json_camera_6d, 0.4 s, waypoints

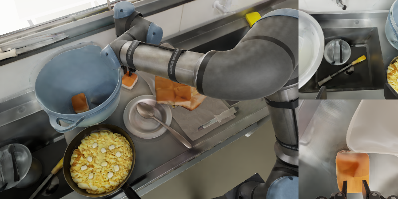R -101 -129 912, -4 60 80, 89 39 -24, 26. L -462 181 318, -21 9 97, 89 -40 23, 88. Camera 798, 0 -52 -86
{"right": {"position": [-0.101, -0.129, 0.912], "rotation": [0.458, -0.700, 0.547, 0.888, 0.391, -0.243], "gripper": 0.026}, "left": {"position": [-0.462, 0.181, 0.318], "rotation": [-0.412, -0.911, -0.003, 0.886, -0.402, 0.232], "gripper": 0.088}}

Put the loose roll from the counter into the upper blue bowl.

{"right": {"position": [-0.100, -0.124, 0.917], "rotation": [0.422, -0.716, 0.557, 0.906, 0.360, -0.224], "gripper": 0.080}, "left": {"position": [-0.462, 0.181, 0.318], "rotation": [-0.412, -0.911, -0.003, 0.886, -0.402, 0.232], "gripper": 0.088}}
